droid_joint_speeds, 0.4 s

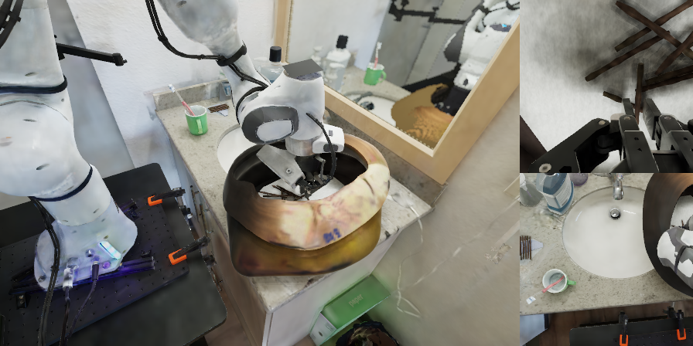R joints -4 14 -13 -140 3 164 -23, 507 -160 33, 16 -8 -98, -4 100 -9, 16. Camera 128 -498 565, 40 60 -69, 85 -52 3

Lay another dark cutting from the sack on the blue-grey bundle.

[0.00, 0.04, 0.01, 0.01, 0.02, 0.03, -0.01, 0.82]
